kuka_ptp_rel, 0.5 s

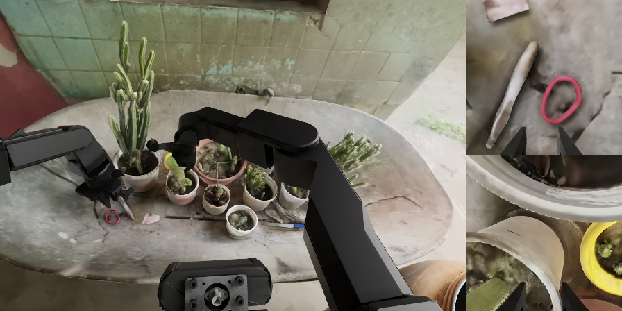R joints -82 -2 103 -44 -88 45 64, 511 82 98, -11 20 -97, 99 1 -11, 25. L joints 92 -44 -114 83 31 -71 -18, 413 274 87, -13 -5 -99, -86 50 9, 22. Camera 46 8 720, 64 -12 -76, -9 -99 8

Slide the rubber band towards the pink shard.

R: PTP_REL {A1 -10.81, A2 11.17, A3 -2.61, A4 -12.59, A5 -10.71, A6 -2.17, A7 10.20}
R: GRIP(26.4)
L: PTP_REL {A1 -3.61, A2 0.40, A3 0.05, A4 0.24, A5 -3.27, A6 2.83, A7 0.58}
L: GRIP(22.2)
